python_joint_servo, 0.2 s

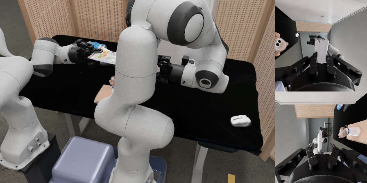R joints -3 7 -24 -144 68 75 -109, 377 -165 281, 0 100 1, 0 1 -100, 60. L joints -80 -64 101 -155 -46 125 4, 365 69 290, 1 -97 24, -1 24 97, 31. Camera -483 -463 936, 69 28 -66, 38 -93 0
right.servo_j([-0.047, 0.121, -0.417, -2.515, 1.183, 1.304, -1.906])
right.gripper.move(0.060)
left.servo_j([-1.399, -1.126, 1.758, -2.707, -0.803, 2.188, 0.073])
left.gripper.move(0.031)

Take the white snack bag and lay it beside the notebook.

right.servo_j([-0.046, 0.118, -0.411, -2.514, 1.181, 1.308, -1.901])
left.servo_j([-1.435, -1.132, 1.792, -2.674, -0.797, 2.186, 0.082])
